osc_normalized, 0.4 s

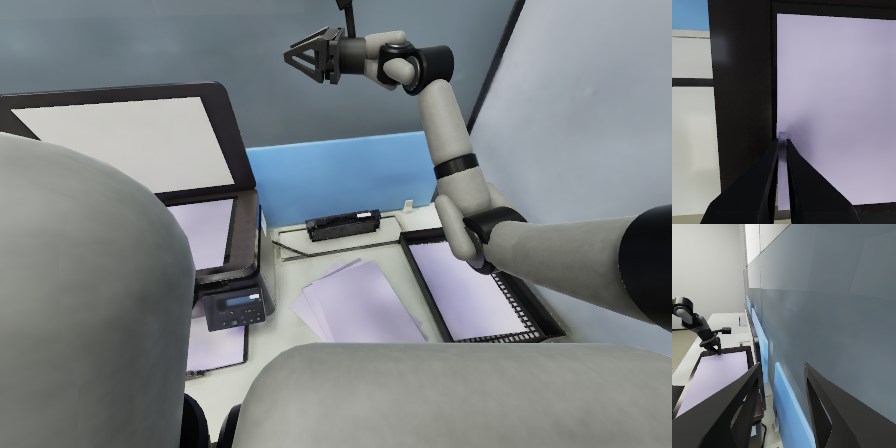R 604 141 538, 14 99 1, 99 -14 6, 44. L 352 589 259, 35 1 -94, 21 -97 7, 8. Base. Camera 66 59 636, 69 0 -72, 0 -100 0

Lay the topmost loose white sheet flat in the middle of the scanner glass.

[0.000, 0.000, 0.000, 0.000, 0.000, 0.000, 0.01, -0.001, 0.005, -0.004, 0.005, 0.001, 0.002, 1.00, 0.000, 0.000, 0.000]
